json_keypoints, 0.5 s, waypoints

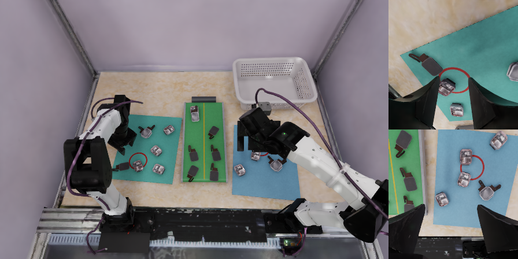R 238 -162 184, 59 -1 -80, 0 -100 1, 87. L 282 340 64, 3 32 -95, 87 -48 -14, 45. Camera -157 25 954, 51 3 -86, 1 -100 -3
{"right": {"points": [166.7, -160.1, 280.3, 238.2, -108.0, 183.1, 237.8, -215.0, 184.4]}, "left": {"points": [278.7, 301.8, 178.1, 310.5, 324.7, 60.0, 253.7, 355.9, 68.9]}}

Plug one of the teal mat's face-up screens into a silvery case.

{"right": {"points": [166.7, -160.2, 280.3, 238.2, -108.1, 183.1, 237.9, -215.1, 184.5]}, "left": {"points": [354.1, 275.3, 188.3, 368.8, 257.4, 66.0, 364.0, 322.6, 73.6]}}
